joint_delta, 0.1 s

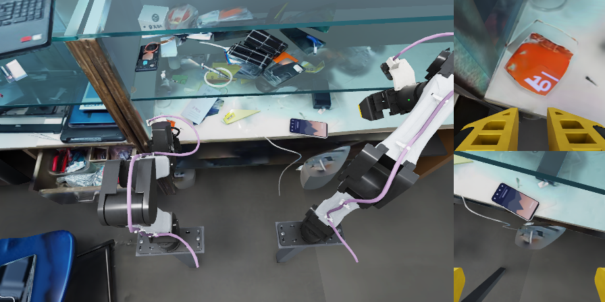R joints -47 91 110 -93 -28 -58, 261 -383 703, 51 15 -84, 28 -96 0, 93. L joints -1 84 24 22 -13 -9, 354 253 453, 78 22 -59, 26 -97 -1, 17. Camera -170 35 1261, 49 -1 -87, -5 -100 -2

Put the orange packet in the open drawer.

L505516505537516510499
